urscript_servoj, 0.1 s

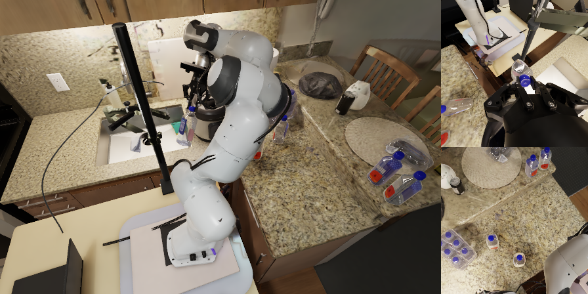R joints 15 34 69 -98 -6 82 39, 83 475 186, -44 -44 -78, -76 64 7, 32. Camera -39 -301 827, 20 62 -76, 95 -31 0
servoj([0.2551, 0.5897, 1.2013, -1.7175, -0.1042, 1.4276, 0.6787])
rq_move(161)

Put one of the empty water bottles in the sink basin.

servoj([0.4409, 0.8102, 1.1709, -1.5593, -0.0354, 1.4594, 0.6776])
rq_move(254)
